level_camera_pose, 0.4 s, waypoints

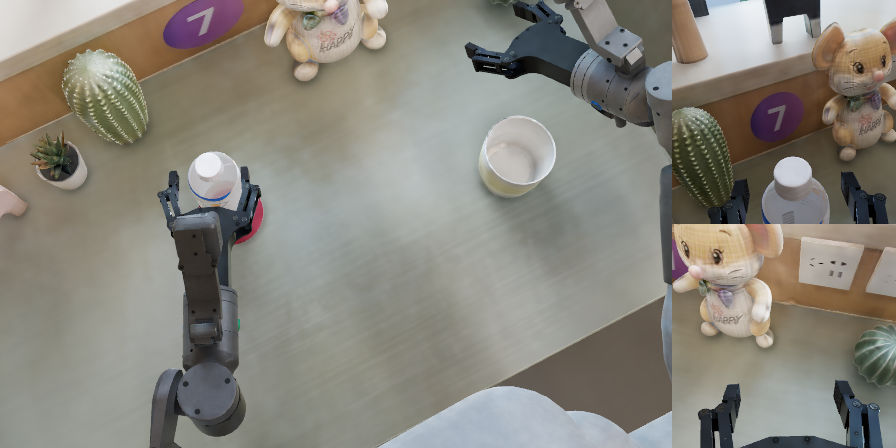R 189 925 456, -56 57 60, 75 3 67, 72. L -143 934 278, -7 21 97, 100 1 7, 72. Camera 1149, 0 97 24, 100 0 0
R547731364444557560575503567072 L464734320493521597600501507072

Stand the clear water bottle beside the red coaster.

L464734322493521597600500507072
